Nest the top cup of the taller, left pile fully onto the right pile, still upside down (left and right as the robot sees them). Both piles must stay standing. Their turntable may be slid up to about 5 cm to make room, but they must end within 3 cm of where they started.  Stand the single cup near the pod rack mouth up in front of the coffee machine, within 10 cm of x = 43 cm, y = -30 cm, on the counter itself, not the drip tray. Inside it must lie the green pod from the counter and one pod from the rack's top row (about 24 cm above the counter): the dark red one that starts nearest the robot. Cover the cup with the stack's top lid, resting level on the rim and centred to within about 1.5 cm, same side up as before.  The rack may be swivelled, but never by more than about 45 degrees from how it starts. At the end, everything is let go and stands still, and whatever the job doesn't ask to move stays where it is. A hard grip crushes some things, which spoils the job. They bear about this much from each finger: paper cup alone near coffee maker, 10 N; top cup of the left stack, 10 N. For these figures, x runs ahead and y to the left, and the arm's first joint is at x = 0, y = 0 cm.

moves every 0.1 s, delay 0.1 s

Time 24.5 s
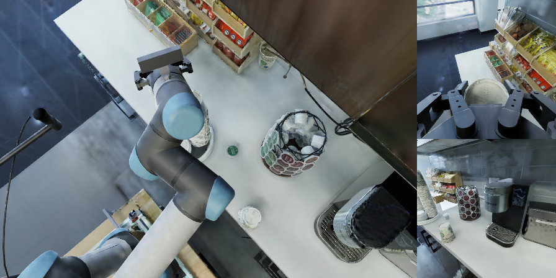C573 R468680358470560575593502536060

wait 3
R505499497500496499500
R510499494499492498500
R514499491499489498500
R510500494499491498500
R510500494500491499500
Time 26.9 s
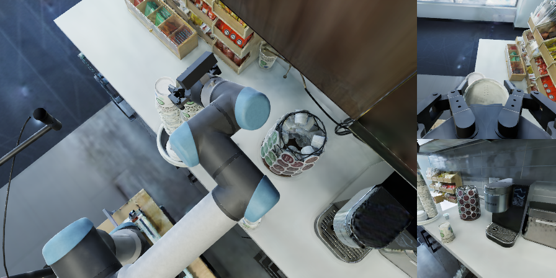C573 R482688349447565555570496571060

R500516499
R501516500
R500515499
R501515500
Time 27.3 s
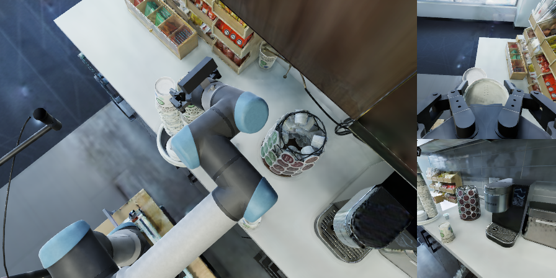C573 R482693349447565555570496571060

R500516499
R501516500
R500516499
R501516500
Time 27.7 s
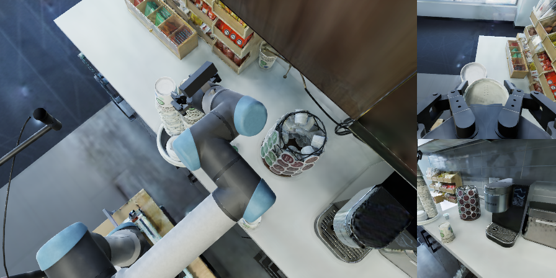C573 R482698349447565555570496571060

R500516499
R501515500
R500516499
R501515500
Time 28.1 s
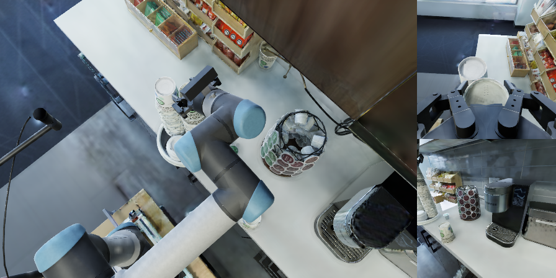C573 R482703349447565555570496571060

R500513499
R500511500
R500509499
R500507499
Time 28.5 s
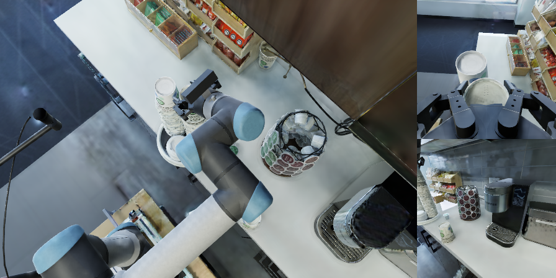C573 R483707349447565555570496571060

R500505499
R500505499
R500504499
R500504499
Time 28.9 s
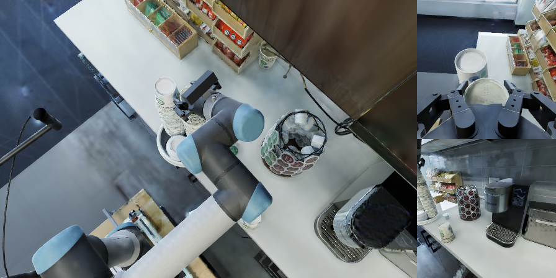C573 R483708349447565555570496571060

R500503500500500500508
R500502500500500500508
R500502499500500500507
R500502499
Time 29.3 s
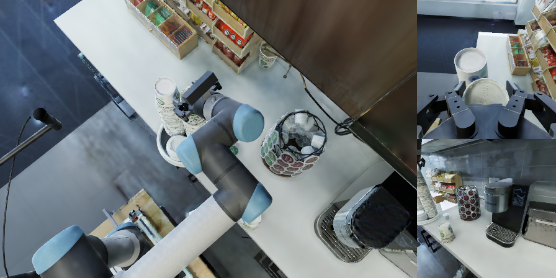C573 R483709349447565555570496571068

hold
hold
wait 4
R500494500
R500488500
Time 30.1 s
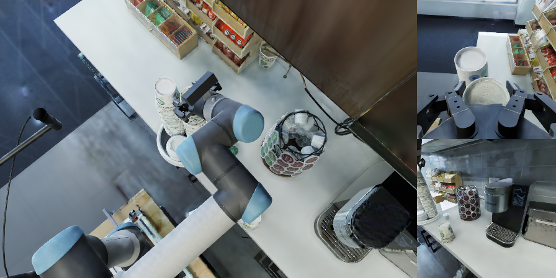C573 R483709349447565555570496571068

R500486500
R500486500
R501485501
R501486501
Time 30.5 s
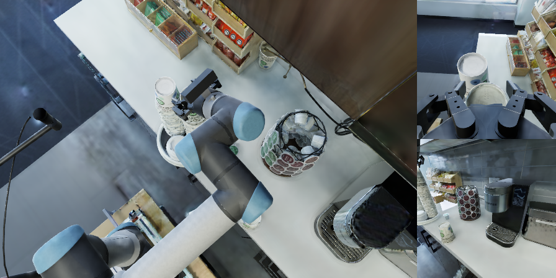C573 R482703349447565555570496571068

R501486501
R500485500
R501486501
R501492501
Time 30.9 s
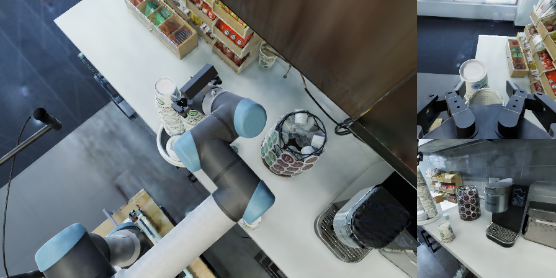C573 R482699349447565555570496571068

R501497501
hold
hold
hold
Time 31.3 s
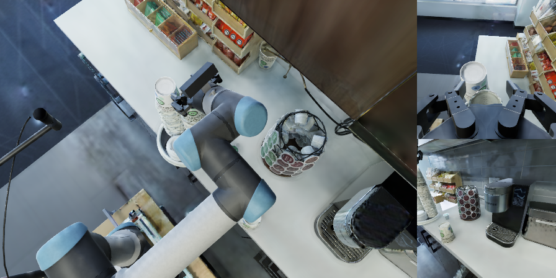C573 R483698349447565555570496571068

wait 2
R510501490500503500500
R530503467502510500500
R545506447503517500500
R539506450503516499500
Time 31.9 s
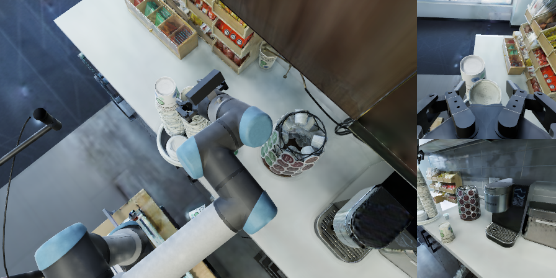C573 R492699339453564561577495564068

R519504473501509500500
R504502493
hold
hold
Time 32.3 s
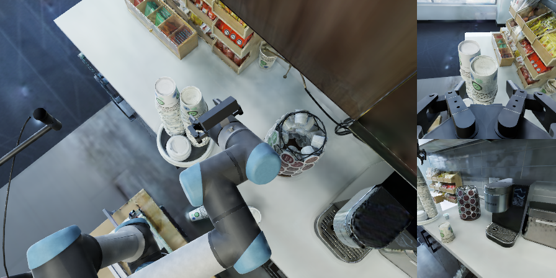C573 R496700333458563565582494557068

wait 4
R503502497
R513509490500503500500
R527520480500507501500
R540532468500511501500
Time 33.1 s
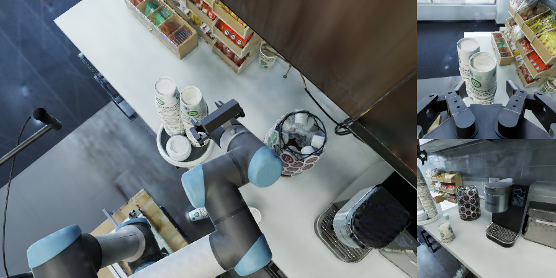C573 R499702331459563566583495556068

R548541457501514502500
R552549446501516502500
R553555437502518503500
R550560431502520502500
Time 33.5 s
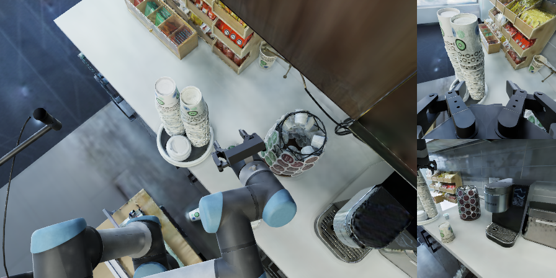C573 R519720311472561574593497537068

R543563427503521502500
R534565426504522502500
R526565428505522502500
R519563433505522501500
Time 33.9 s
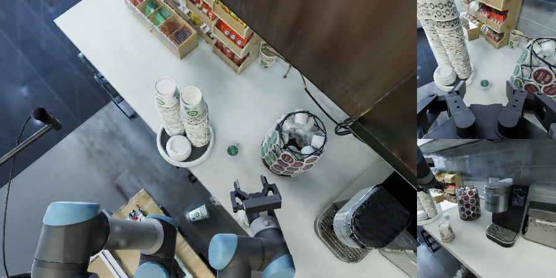C573 R531741288489557581599499514068

R512559440504520501500
R507554449504519500500
R503547458504517500500
R501539467503514499500
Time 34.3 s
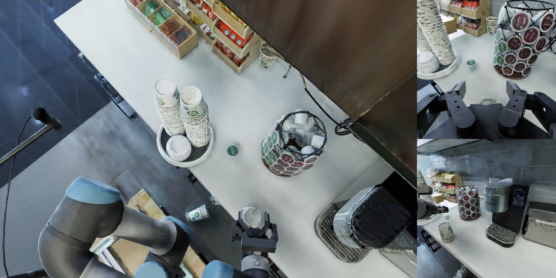C573 R535762267510553584599500488068

R499529476502510500500
R499518486501506500500
R499508494501503500500
R500502498
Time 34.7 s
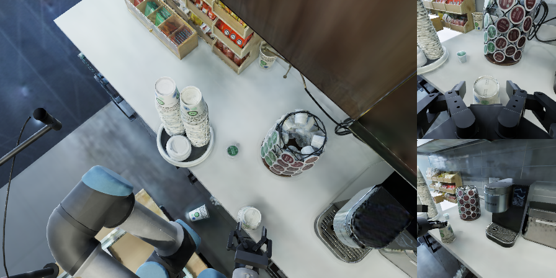C573 R535772259520550584597500476068

hold
hold
hold
R501504503504500499517
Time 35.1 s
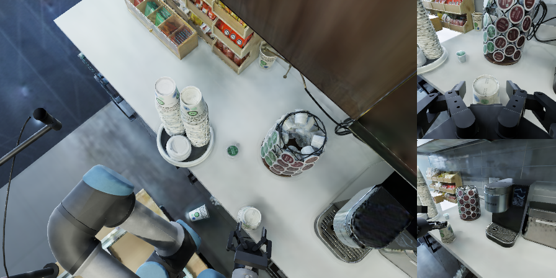C573 R535772259521550584597500476068

R502509507507500498517
R502513510510500498516
R502513510510500498500
R501508506506500499500
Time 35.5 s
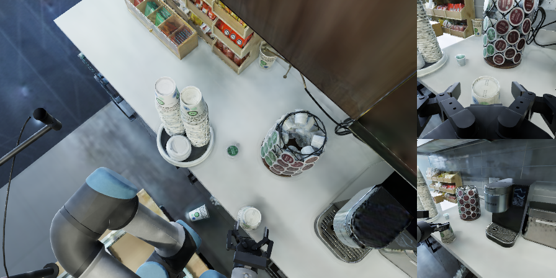C573 R536775261522542588597500476085

R502508506506500498500
R502509507507500498500
R502513510510500498500
R502513510510500498500
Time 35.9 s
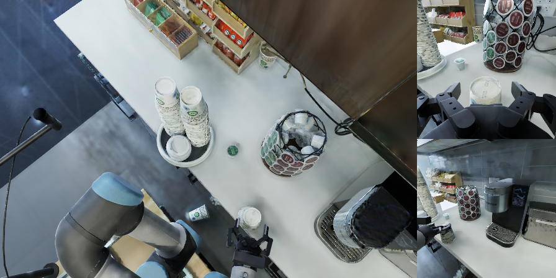C573 R537778263523533591597499476085

R502513510510500498500
R502512509509500498500
R501511508508500498500
R501510508507499498500
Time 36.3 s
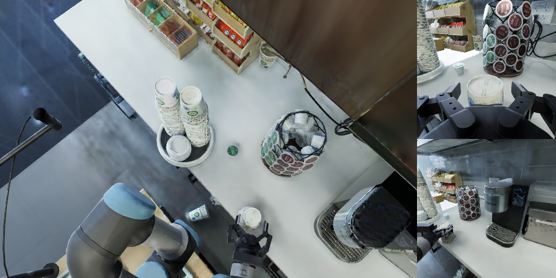C573 R538783267524522595597500476085

R501509507507499499500
R501508506506500499500
R501507505505500499500
R500506504504500499500
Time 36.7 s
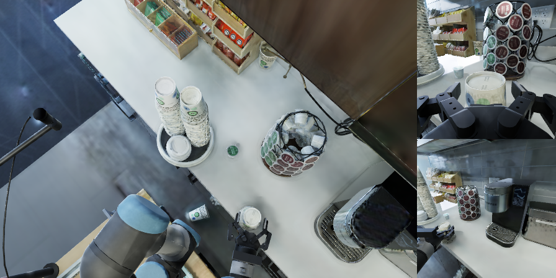C573 R538786269524513596597500476085

R500506504504500500500
R501505503503500499500
R501505503503500499500
R501505503
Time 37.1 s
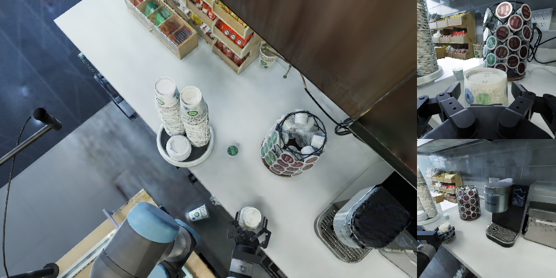C573 R538789270524508597597499476085

R501503502
R500503502502500500500
R500502501
R500503502503500500500
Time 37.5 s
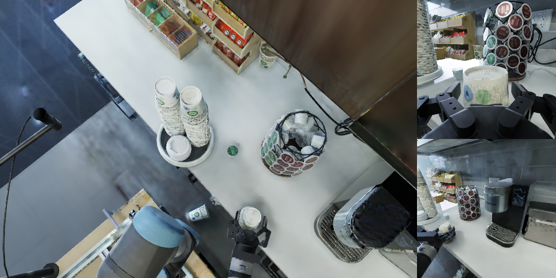C573 R538790271524507597597500476085

R501503501
R501503501
R501502501501500499500
R501502501
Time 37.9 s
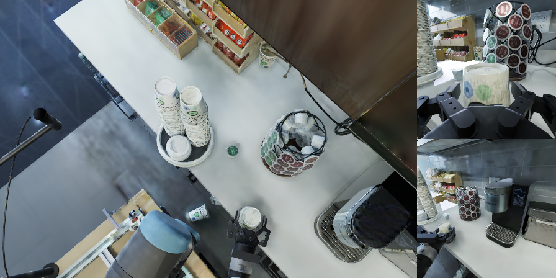C573 R538791271524505597597500476085

R501502501502500499500
R501502501
R501502501
R501502501501499500500
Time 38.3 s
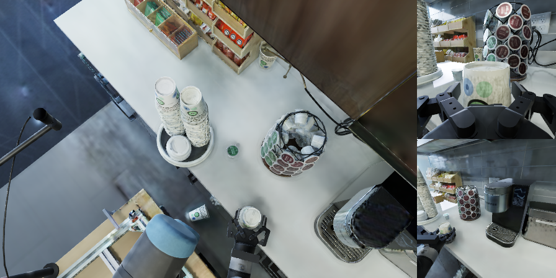C573 R538792272524502597597500476085

R501502501
R501502501502500500500
R501502501
R501502501
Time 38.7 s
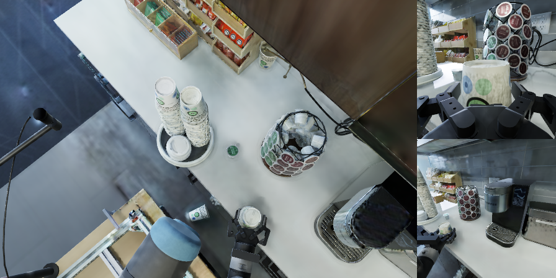C573 R538792272524501597597500476085

hold
hold
hold
hold
R501500500500500500484
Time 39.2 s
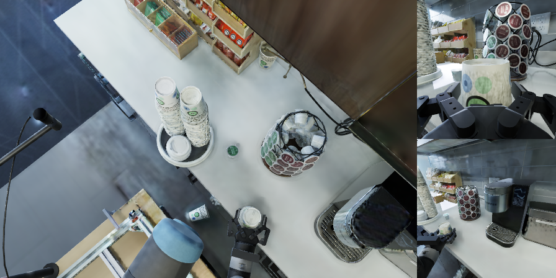C573 R539793272524501597597500476085

R501500500500500500484
R500500500500500499485
hold
hold
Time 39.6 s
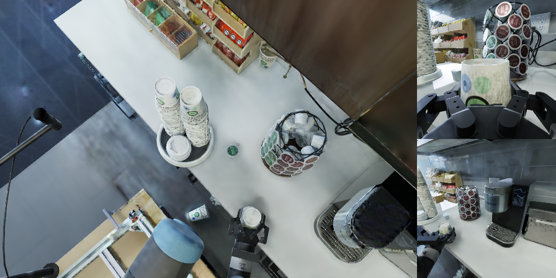C573 R539793272524500597597499476069

hold
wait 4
R500496500
R500492500
R500487500498500492500
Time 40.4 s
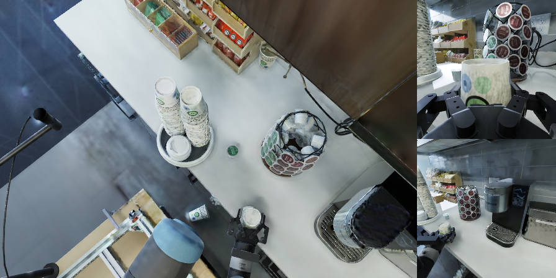C573 R539792272524500597597500476069

R500485500496500484500
R501483500495500478500
R501483500495500478500
R500483500495500478500
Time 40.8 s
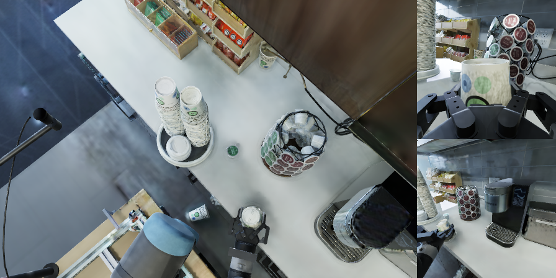C573 R539786272524500597594477476069

R500483500494500478500
R500488500496500485500
R500488500496500486500
R500486500496500484500
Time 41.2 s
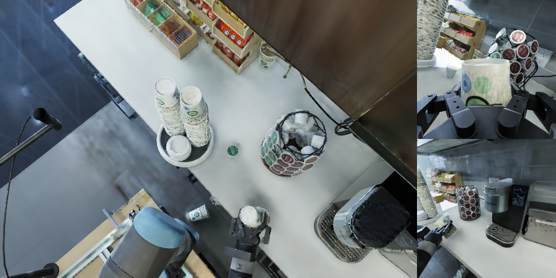C573 R539781272524500597587456478069

R500487500496500485500
R500488500496500485500
R500487500496500483500
R500489500491500463500
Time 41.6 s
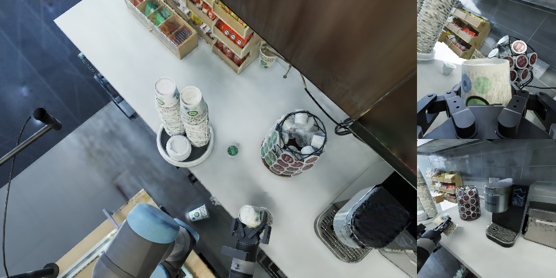C573 R539777272524500597578440481069

R500494500487500449500
R499499500485500439500
R499499500485500439500
R500500500485500439500
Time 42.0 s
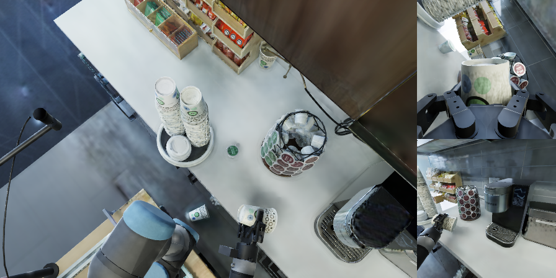C573 R539775272524500597518402495069

R500500500485500439500
R500500500485500439500
R499500501485500439500
R500499501485500439500
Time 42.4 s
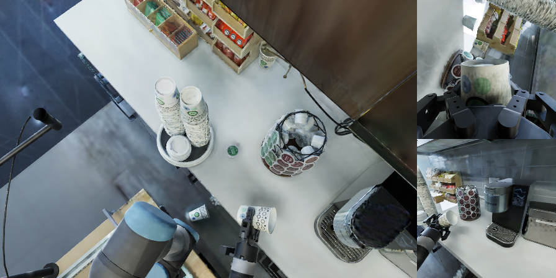C573 R539775272524500597451413512069

R500500500485500439500
R500500500485500439500
R499500500485500439500
R499500501491500462500
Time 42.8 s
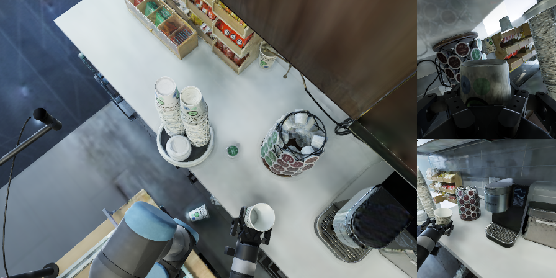C573 R539775272524500597406476523069

R499500501496500484500
hold
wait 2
R508501494
R532505475499502502500
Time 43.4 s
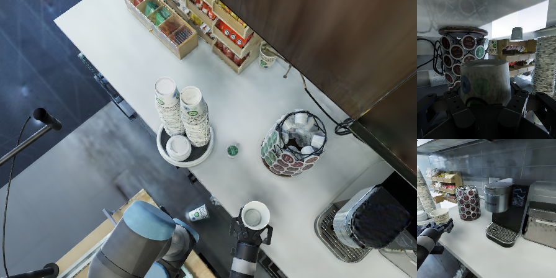C573 R539775272524500597403500524069

R562512449497504503500
R583522428496505504500
R587529420496506504500
R575532426497505504500
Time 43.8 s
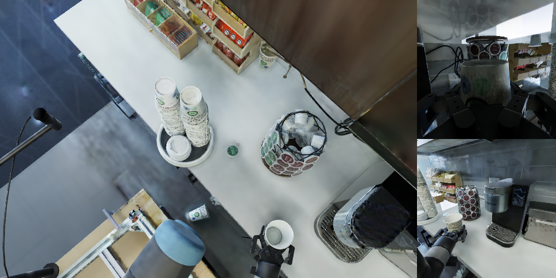C573 R561780253529505596404497529069

R550525448498504503500
R523513475
R505503493
hold
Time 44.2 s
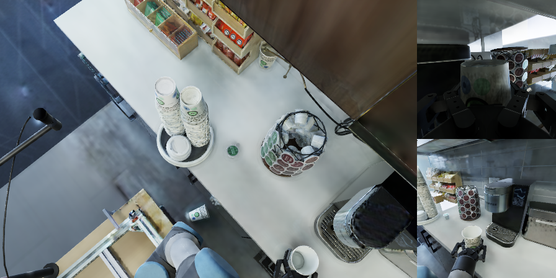C573 R578788237532508594406495533069

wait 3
R500506499501500499500
R500511499502500499500
R500511499
R500511499503500499500
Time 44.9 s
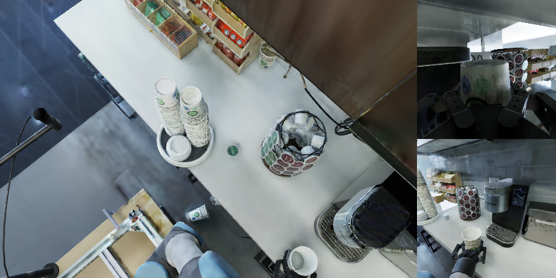C573 R577791236532506594406495533069

R500513499503500498500
R500512499503500498500
R500509499
R500507498501500499500
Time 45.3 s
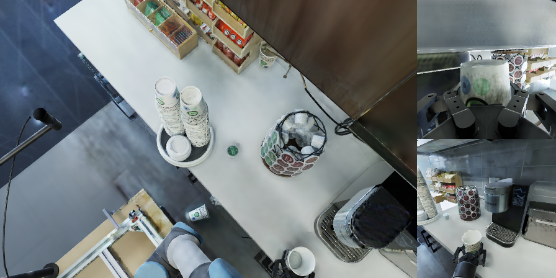C573 R577794236532502595405496532069

R500508499
R500506499502500499500
R500505500
R500504499
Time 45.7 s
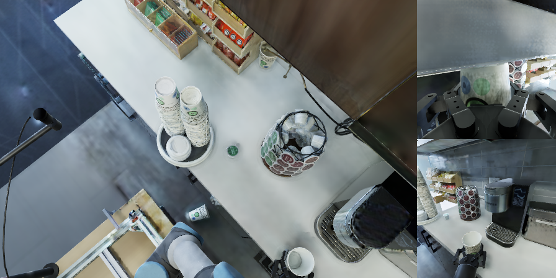C573 R577796236532501595405497532069

R500503500
R500502500
R500502500500500500516
R500502500500500500516
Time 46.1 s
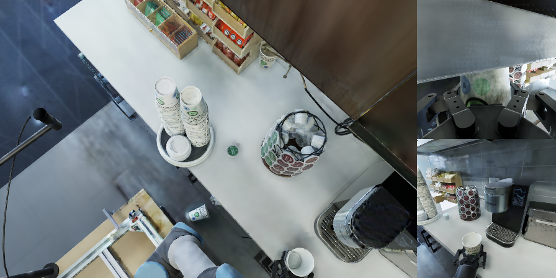C573 R577797236532500595405497532069

R500501500500500500516
hold
hold
hold
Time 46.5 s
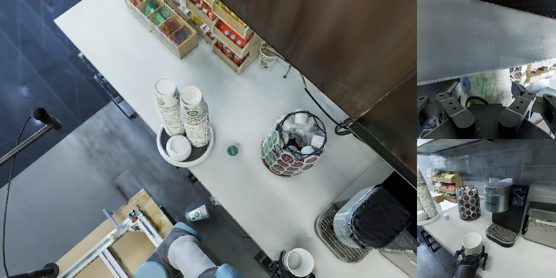C573 R577797236532500595405497532085

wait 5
R498498495497500501500
R496496490494500502500
R495494486491500502500
R497495490493500501500
R497493491493500501500
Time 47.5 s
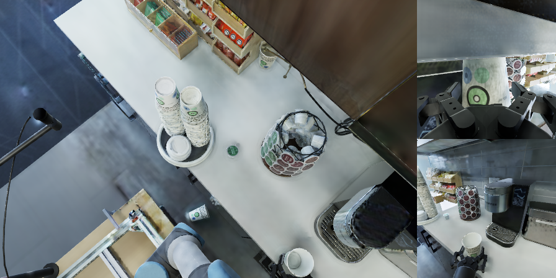C573 R576796232532508594406497533085

R497490492493500502500
R496487489491500502500
R497491493494500502500
R498490494494500502500
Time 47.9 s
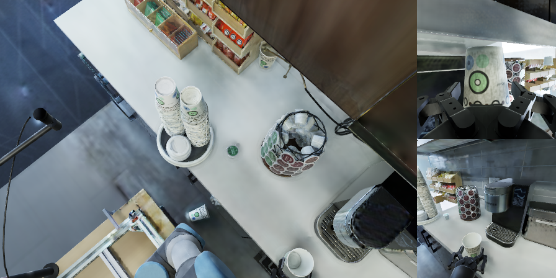C573 R575793229532517593406498533085

R498489495494500502500
R497485493492500502500
R497489495495500501500
R499488497495500501500
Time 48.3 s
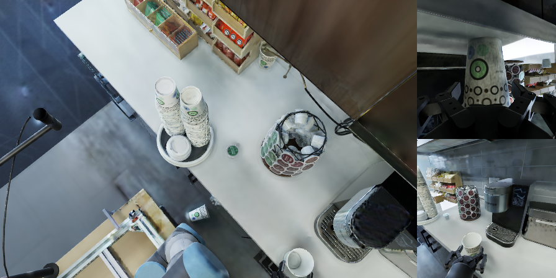C573 R574789227531526591406498533085

R500487498495500502500
R500482497493500502500
R500487498495500501500
R500487499495500500500
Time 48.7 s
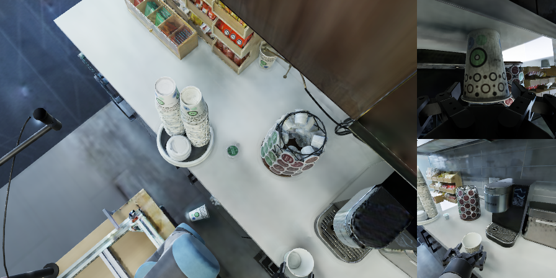C573 R574785226531531590406498533085

R501486499495500501500
R500482499494500502500
R501486499496500501500
R500486500495500501500
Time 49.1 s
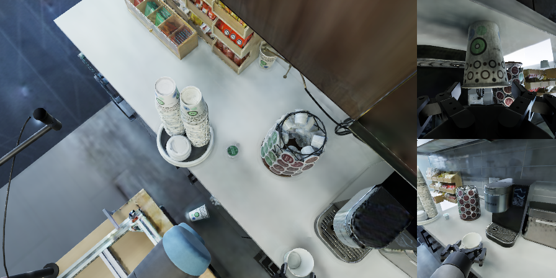C573 R574781226530537588406498533085

R501485500495500501500
R501481500493500501500
R501486499496500500500
R501492499
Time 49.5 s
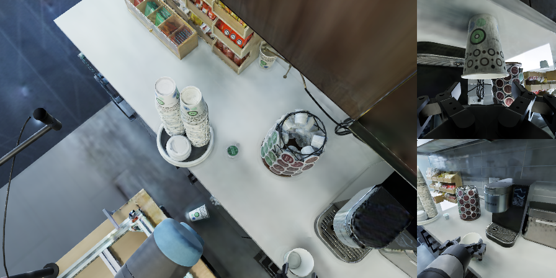C573 R574776226529543585406498534085

R501497499
R501497500
R501497500
R501498500
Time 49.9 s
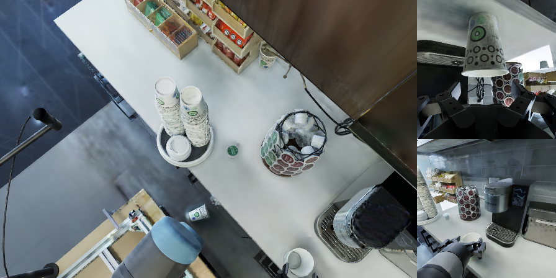C573 R574775226529543585406498534085

hold
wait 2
R500498504498500500500
R498495516495501500500
R494491532492502499500
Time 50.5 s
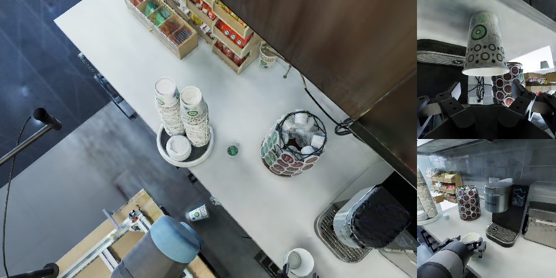C573 R574774227530545584406499534085

R490488545490503498500
R487485548490504497500
R487486543492504496500
R489490529496503497500
